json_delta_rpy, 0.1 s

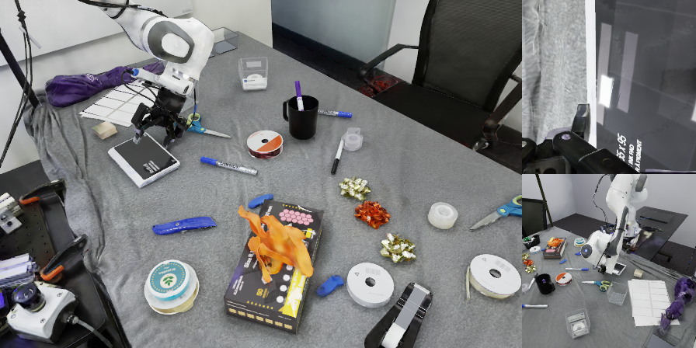R 440 110 36, -66 -7 -75, 74 6 -67, 85. Camera 267 -714 624, 40 62 -68, 81 -58 -6

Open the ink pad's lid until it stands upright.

{"arm": {"position": {"x": -1.9, "y": -0.1, "z": 3.1}, "rotation": {"roll": -0.2, "pitch": -0.1, "yaw": 0.0}, "grip": 0.98}}
